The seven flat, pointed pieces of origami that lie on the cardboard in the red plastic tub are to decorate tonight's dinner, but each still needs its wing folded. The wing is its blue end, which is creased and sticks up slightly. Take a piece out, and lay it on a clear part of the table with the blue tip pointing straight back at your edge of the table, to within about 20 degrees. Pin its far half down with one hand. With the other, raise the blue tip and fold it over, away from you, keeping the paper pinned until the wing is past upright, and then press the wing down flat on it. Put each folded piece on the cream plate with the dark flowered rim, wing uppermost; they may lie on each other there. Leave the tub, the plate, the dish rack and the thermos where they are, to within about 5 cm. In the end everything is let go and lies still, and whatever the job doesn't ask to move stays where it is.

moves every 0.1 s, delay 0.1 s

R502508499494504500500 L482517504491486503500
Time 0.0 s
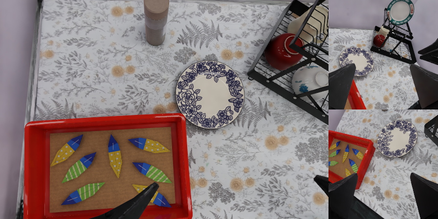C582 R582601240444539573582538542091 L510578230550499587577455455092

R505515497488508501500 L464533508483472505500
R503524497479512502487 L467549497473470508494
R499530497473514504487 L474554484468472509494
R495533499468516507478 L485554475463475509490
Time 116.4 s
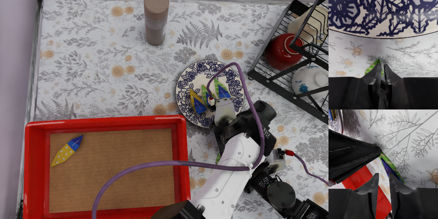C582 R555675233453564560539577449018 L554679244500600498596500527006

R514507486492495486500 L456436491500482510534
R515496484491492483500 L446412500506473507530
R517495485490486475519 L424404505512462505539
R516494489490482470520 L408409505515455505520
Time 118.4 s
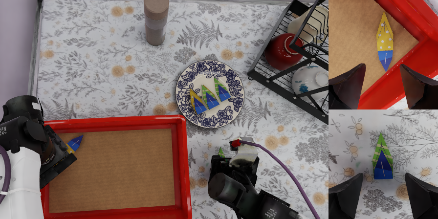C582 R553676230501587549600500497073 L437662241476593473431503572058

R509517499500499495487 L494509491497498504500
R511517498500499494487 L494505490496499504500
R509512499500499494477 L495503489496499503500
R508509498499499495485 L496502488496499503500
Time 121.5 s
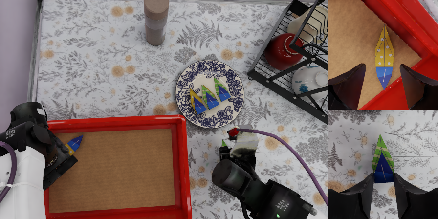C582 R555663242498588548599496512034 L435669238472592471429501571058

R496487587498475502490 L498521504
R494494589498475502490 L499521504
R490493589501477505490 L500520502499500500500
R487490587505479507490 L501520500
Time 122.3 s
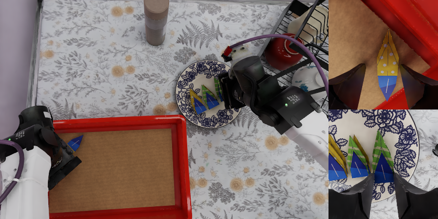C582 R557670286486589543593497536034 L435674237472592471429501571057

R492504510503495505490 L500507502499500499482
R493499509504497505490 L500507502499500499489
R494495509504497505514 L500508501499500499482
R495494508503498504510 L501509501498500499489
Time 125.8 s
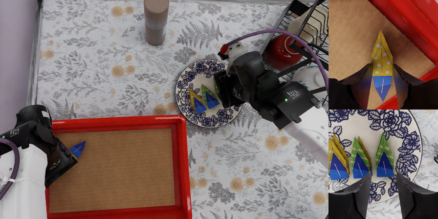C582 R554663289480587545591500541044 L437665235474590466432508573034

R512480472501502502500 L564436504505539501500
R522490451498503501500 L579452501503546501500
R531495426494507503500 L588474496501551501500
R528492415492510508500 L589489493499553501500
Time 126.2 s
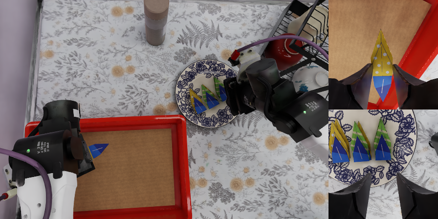C582 R563661275483590541592500540044 L461648239463592489472500596034

R522490414488518516500 L588497491498553501500
R516490417484524523500 L588498495500553502500
R516493428481533531493 L590498498501554501500
R519497434478539536493 L592497500503555500500
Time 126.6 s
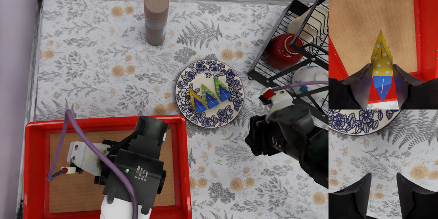C582 R572657247476591534596517522042 L491648236462592509530504595034

R520503447480543538492 L596497506504555499500
R516507458484544538500 L602496513506556497500
R503514464488540534495 L608503514508556495500
R494518467491536531500 L611511513508556494500
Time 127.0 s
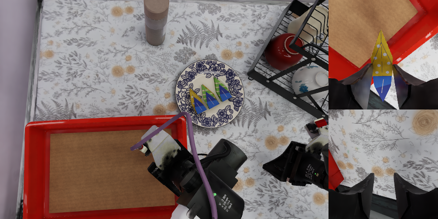C582 R583661230463586534585546476034 L521649235473592528578504563034

R487519465494530526500 L605527508507551494500
R484518462496526523500 L601538507506547493500
R481513461498519520500 L579547505504536494500
R483510464500515518500 L562549503503527494500
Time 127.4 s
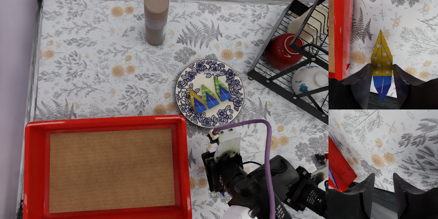C582 R580668215453579540566562458032 L547662234488592537598505520034

R486505475500511513500 L539542503503516494500
R489503483499508510500 L523537501502509496500
R494502496498507505500 L515525500501505496500
R498504501498506502500 L514517501501503495500
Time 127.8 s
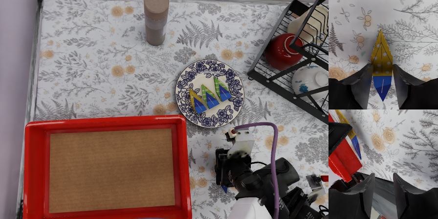C582 R576668207445571544556570456032 L552675233491592538600506508034

R500506502498504500500 L513509500501503495500
R500506501498503500500 L512506500501502495500
R499505501499502500500 L511503499501502496517
R498503503500502501500 L510503499500502496517
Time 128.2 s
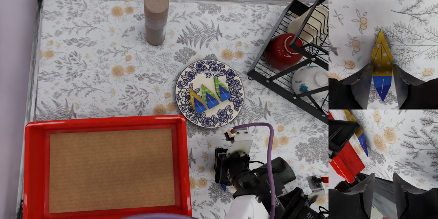C582 R576668207446571546554571454032 L553677234493592539600505507036

R492498506502502503500 L507502496499502498514
R486493509504501505500 L504501494498502500500
R476493509504500506500 L504492491495502499500
R469494509505498506500 L504483488492502498500
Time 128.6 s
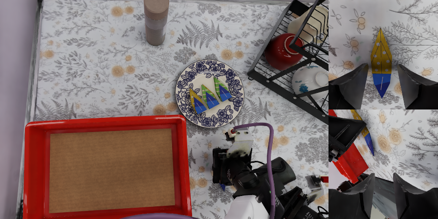C582 R574667209444568547551573456032 L553677233493592538600505506050

R462496508504497506500 L504480493484498497485
R458496508504496506500 L504478502479494495485
R459493509504497507500 L504484519475488492461
R459488511506497508500 L498495531472483492471
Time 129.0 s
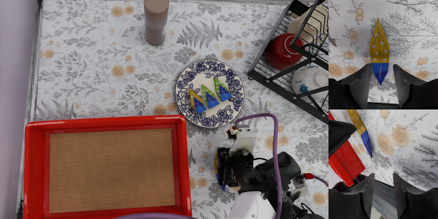C582 R566673208443571542556571457032 L555672235496597524599502510027

R466486513506499509500 L496505525475485494481
R473490512505499508500 L498509515479489495500
R483497509504500506500 L501507499486495496500
R489503506502500504500 L506503492491498496500
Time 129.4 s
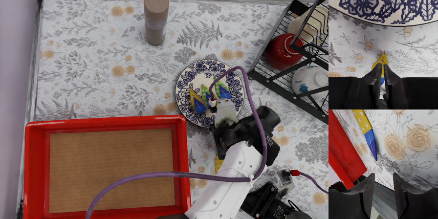C582 R559673210440567544554574460032 L551677244495600502597504526005

R493503503 L507498494495500496500
R496505501501500501500 L506496497497500497500
R498504500 L505496498
R499503500 L505497498
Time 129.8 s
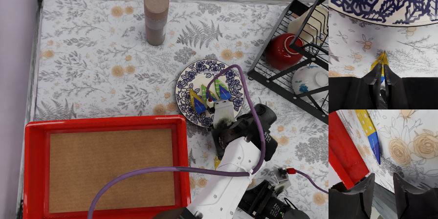C582 R558674211439566544553576461032 L551677243497600500597503526005

R499503499 L505497499
R500503499 L505497499
R500503499 L505497500
R500503499 L504497501
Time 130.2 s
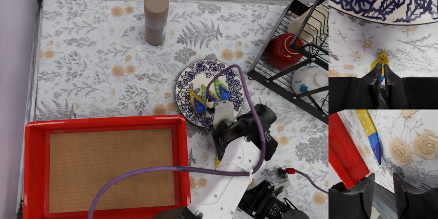C582 R558674211439565544553576461032 L552677242497600498597503526005

R500504499 L503497501
R500503499
R500502500
hold
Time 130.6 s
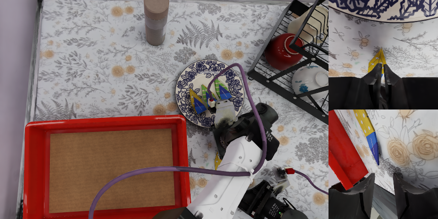C582 R558675210439566544553575461032 L553676242498600498597502526005

hold
R499500501 L498501502
R497500502500500501500 L498500503
R496500504 L497502506501500500500
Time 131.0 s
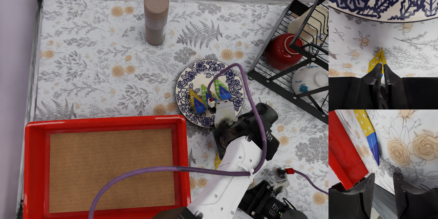C582 R558675210439566544553575461032 L553676242498600498597502525005

R494500505 L497503508502500499500
R494500507 L496507508
R494502508 L497511508
R494503508 L497516506
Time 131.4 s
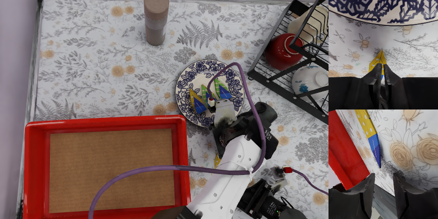C582 R556675212438564545551577462032 L552676244499600499597501525005

R494504507 L497520503
R496505505 L496522502
R498505503499498497500 L497522502
R498507505498498496500 L496521501500499502500
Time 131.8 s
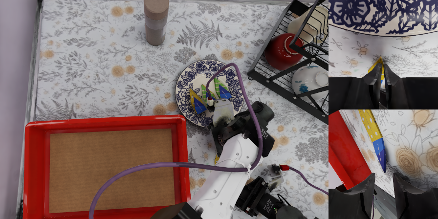C582 R554675213437562546549578462031 L552679244500600499597501525005

R497508508497498495500 L495524500
R499510511496498493500 L495524500
R502511510495498491500 L495523499
R505503510496500491500 L496523500
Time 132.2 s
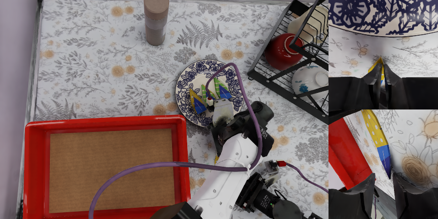C582 R552675217437563546549578461031 L552679244500600499597500525005

R507495510496501492500 L496523499
R504482515498503495500 L495523499
R501470522501506498500 L495523500
R495464532504508502495 L495523500
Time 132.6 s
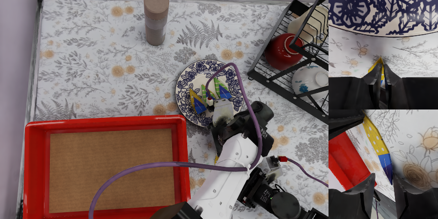C582 R553673220442568545552573456031 L552679244500600499597500525005

R493464541506511504495 L495523499
R497481541504514504490 L496523500
R501497537502515502493 L495523500
R502513525500512500493 L495523500
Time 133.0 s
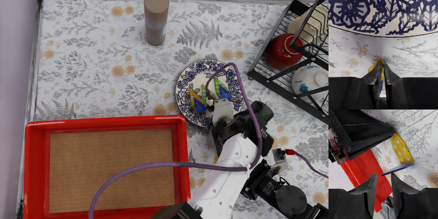C582 R552668230446565554545576454021 L552679244500600499597500525005

R500515518500510501500 L495523500
R498508513502507502500 L495523500
R499505510503505503500 L495523500
R501505506502503502500 L494523498499499503500
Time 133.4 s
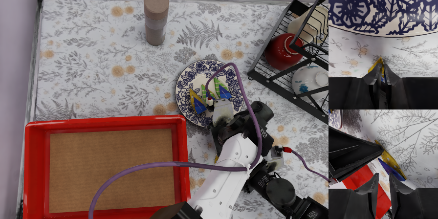C582 R553674233451566557542575450019 L552679244500600498597500525005

R502508503 L492522496498499504500
R505514499499501499500 L488514492496499506500
R509521496497501496500 L485506489495500507500
R513519492494500492500 L480484487494501507507
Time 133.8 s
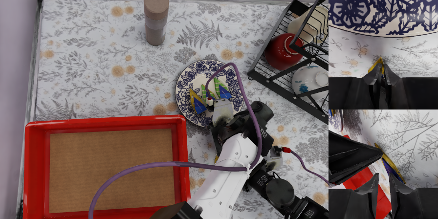C582 R553675234450563559540577451018 L552679244500600498597500525005

R516517489492499489500 L475462486494502508507
R517507486491496485500 L461435485496503506534
R517495484491492482500 L453414491501503501530
R521495484490487473520 L433410491504503498539
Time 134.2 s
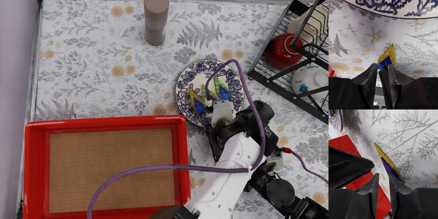C582 R554675232453568556544574449018 L546669241494600492597507522039

R521494487490482468520 L419414490507503496520
R517492494492477462540 L408442484505503498514
R518492496493473458530 L402472476502503501500
R518496497497471453528 L408497474499502503500
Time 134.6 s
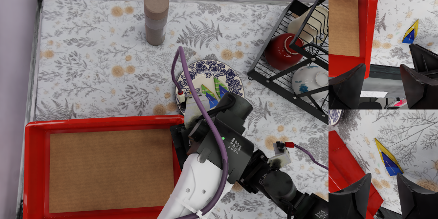C582 R554669233464581547569557455063 L521645239501600500597499524058

R521499497500470450510 L417509476498501503500
R516500494505470451506 L438510482500501502500
R510497493509470454500 L455508488501501501500
R506499493510474463500 L476505495503502501500
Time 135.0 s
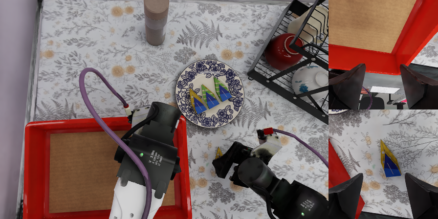C582 R552668234486589543595525480073 L498647232500600495596502528058

R504502494511478470500 L488504498503503501500
R509510496508485478500 L495503500503502501500
R510516499505490484500 L495502500503501501500
R510516502503495489500 L496502500503500501500
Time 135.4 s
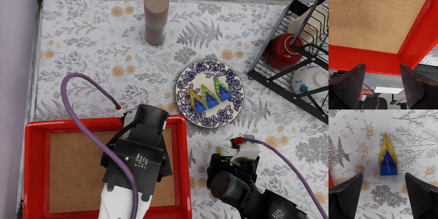C582 R551672230497588548600504500073 L497647232500600496597501525058

R510516503502497492500 L496502500503500501500
R510515501501498493500 L496501500
R509513500501498495500 L497501500
R508511499501499495500 L497501501
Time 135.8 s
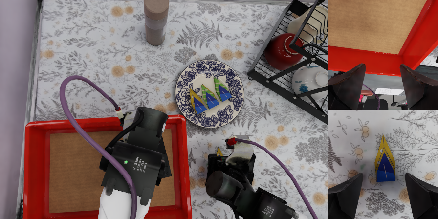C582 R552677231499587549600501501073 L496647232500600498597501525058

R509511498501499496500
R511512497500499495487
R514515495499499494487
R513512494497499495476
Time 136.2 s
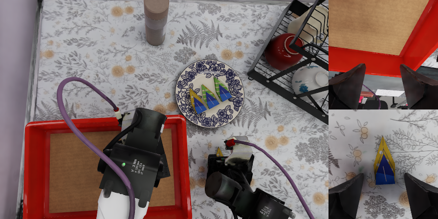C582 R552677232499585552600500501061 L495648232499600498597501525058

R512510493496499495485
R511509492495499495475
R511508491495499496485
R511510491495499496476
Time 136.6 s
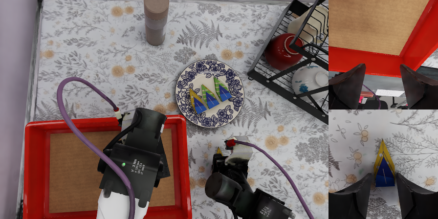C582 R552677233499584554600500501035 L495648232499600498597501525058

R512511491494499495484
R512511491494499495485
R511511491494499495485
R512511490494499495485
R512511491494499495490
R511511491494499495490
R512511491494499495490
R512511491494499495490
R511511491494499495490
R518502486492498492490
R524494482490497488490
R516470491491492491490
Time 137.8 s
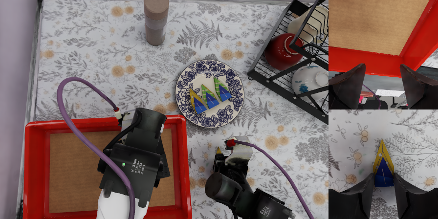C582 R552677232500585553600499501034 L495648232499600498597501525059

R505447501493488494490
R493438526495483499490
R485437548498480504490
R490457566498478502490
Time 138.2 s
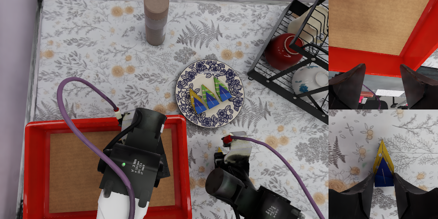C582 R549664238495587550599499512034 L495648232499600498597501525059

R495479572496475498490
R493498577495474495490
R491505579495474496490
R488504573498477499490
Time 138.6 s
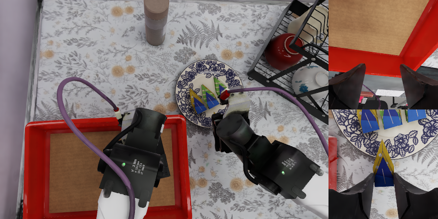C582 R547661265487587548596499528034 L495648232499600498597501525059

R487502567501481501490
R492509542500485501490
R495518522499489500490
R500520503497492499490
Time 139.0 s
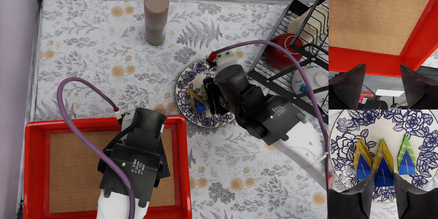C582 R545666283481586547592499539034 L495648232499600498597501525059

R500517499497494500490
R502512499498496500490
R502509499498497500490
R502505499498497500514
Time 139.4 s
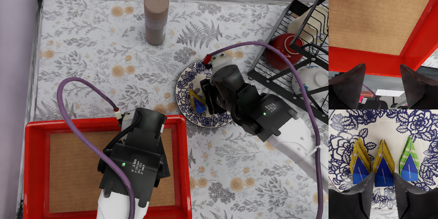C582 R545670283480587546591499541034 L495648232499600498597501525059

R502503500498497500510
R502503499498497500508
R503503499498498500500
R502502499
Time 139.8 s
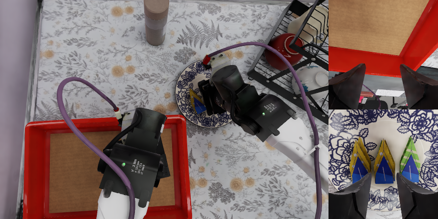C582 R544670283479587545590500543044 L495648232499600498597501525059

R502502499
R502502499
R503501499
R502501499
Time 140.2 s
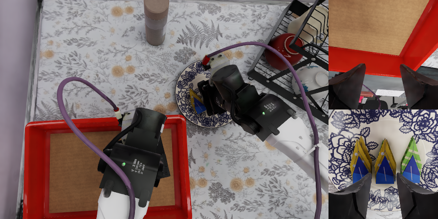C582 R544670283478587544590500544044 L495648232499600498597501525059

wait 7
R506494493497500497500
R511488487494500495500
R506466493497500497500
R497441504502500501500
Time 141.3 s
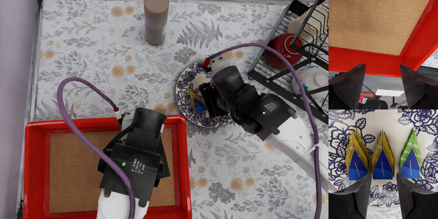C582 R547671279483591538590498544044 L495648232499600498597501525059

R493430505507501506500
R498435498509501507500
R519461465504501503506
R533468443502502502506
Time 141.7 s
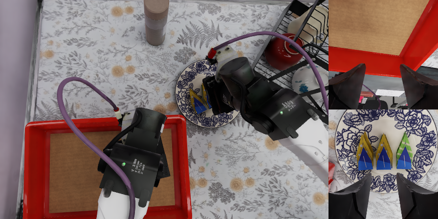C582 R547658279481589541590499544044 L495648232499600498597501525059

R541467427503502502509
R536464426507502505505
R530468430509501506508
R529475434508501506505
